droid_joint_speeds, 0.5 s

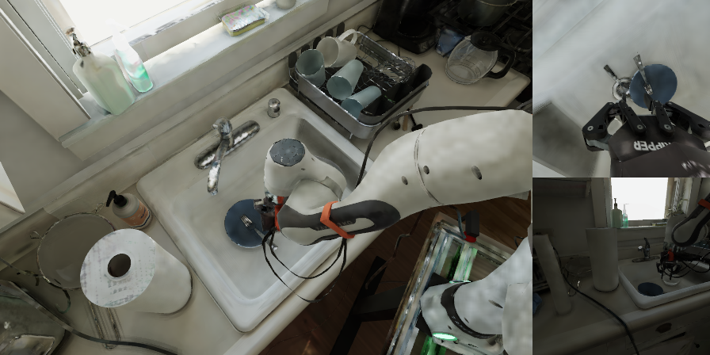R joints 1 16 1 -131 0 149 52, 543 26 -16, 4 0 -100, 76 65 3, 45. Camera 398 306 806, 25 -39 -88, -85 -53 -1

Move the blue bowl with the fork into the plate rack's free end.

[0.01, 0.14, 0.00, 0.04, 0.03, 0.10, 0.10, 0.56]
